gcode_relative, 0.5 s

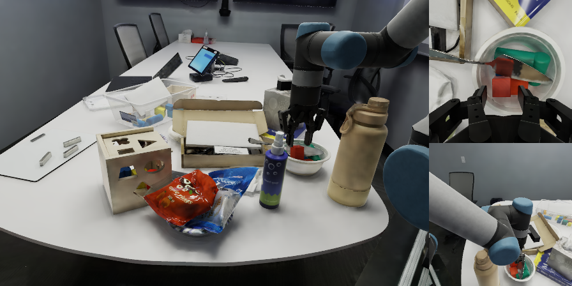R 410 -130 99, -7 4 -100, -56 -83 1, 45. Camera 104 578 429, 59 -68 -43, -74 -67 4

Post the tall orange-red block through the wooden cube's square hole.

G91 G1 X-2.3 Y1.0 Z-20.9 A0.9 B1.3 C0.0 S44.2
